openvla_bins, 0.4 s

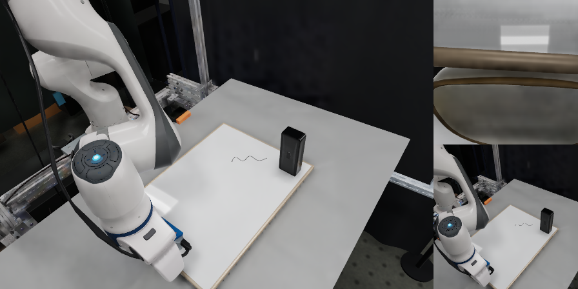R -141 224 603, 9 72 68, 75 40 -53, 79. Camera 582, -10 -72 -68

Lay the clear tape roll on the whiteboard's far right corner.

128 129 129 128 128 128 236
